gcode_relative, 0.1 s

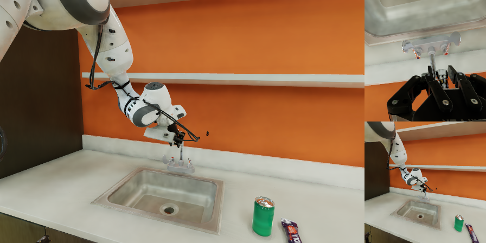R 725 -118 280, 58 -6 -81, 16 99 4, 39. Camera -90 -372 538, 95 26 -16, 27 -96 3

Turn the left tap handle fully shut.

G91 G1 X-10.6 Y1.8 Z-0.2 A0.0 B0.0 C0.0 S41.9
